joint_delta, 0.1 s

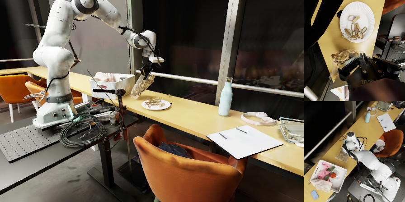R joints 10 23 -23 -107 18 122 -114, 597 -92 204, -8 12 -99, -100 -4 8, 8. Camera -306 -961 466, 70 62 -34, 66 -75 -1

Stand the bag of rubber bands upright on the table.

R617405465397341568716492
